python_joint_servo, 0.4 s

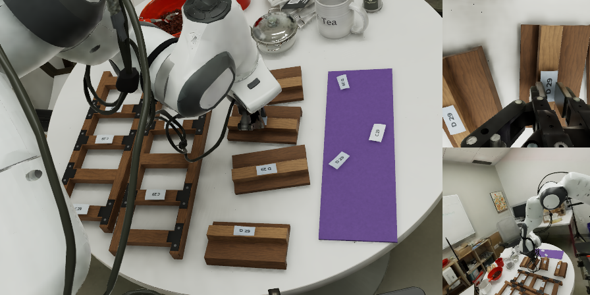R joints 12 47 -22 -115 51 165 62, 582 -160 49, 16 -7 -98, 91 -37 18, 18. Camera -84 -175 853, 61 10 -79, -15 -96 -23
arm.servo_j([0.207, 0.823, -0.380, -2.012, 0.887, 2.877, 1.076])
arm.gripper.move(0.018)

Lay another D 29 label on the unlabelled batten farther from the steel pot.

arm.gripper.move(0.033)
